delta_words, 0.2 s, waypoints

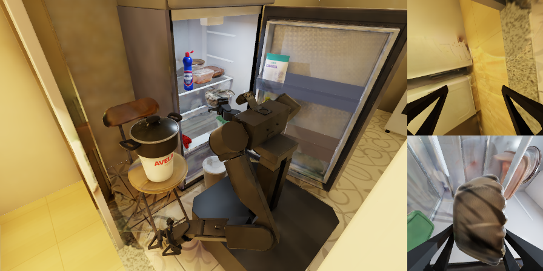R 107 611 1306, -26 -6 96, 1 -100 -6, 71. L -201 926 462, -82 50 -27, 48 86 16, 99. Camera 1224, 0 56 83, 100 0 0

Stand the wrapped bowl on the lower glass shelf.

R left 9 up 2 away 37 tipnear 1 cw 2 tipright 1 close 41 L right 0 tipaway 0
